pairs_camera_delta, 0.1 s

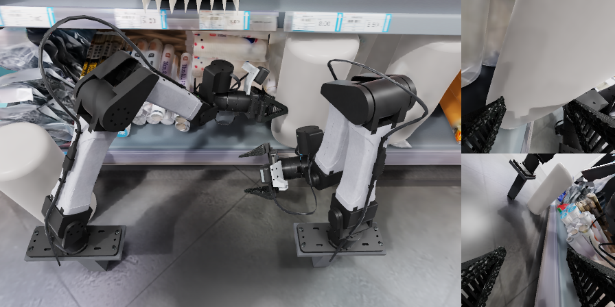R 42 53 812, -97 13 22, -17 -98 -14, 94. L 129 -130 817, 98 6 20, 16 39 -91, 94. Camera 721, 4 -58 -81

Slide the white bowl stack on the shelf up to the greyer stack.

R: position x=-20 y=+6 z=+6 rotation rx=+2.0 ry=+1.5 rz=+0.3 | L: position x=+43 y=-12 z=+11 rotation rx=+0.6 ry=-1.4 rz=-1.8
